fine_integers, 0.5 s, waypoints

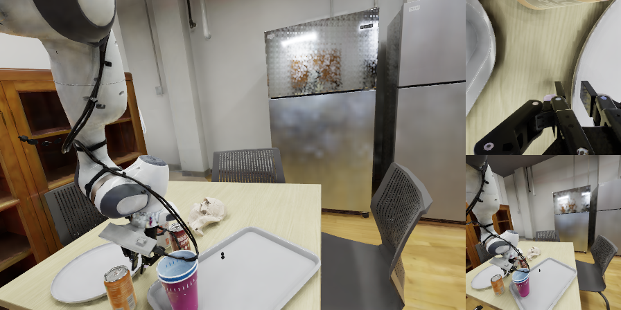R 445 140 30, -4 34 -94, -10 93 34, 23. Camera -20 -358 490, 91 33 -25, 31 -94 -11
44525,14018,2973,1603,-30693,-5393,2327

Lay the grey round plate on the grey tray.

45060,14362,2286,1644,-30760,-5347,0
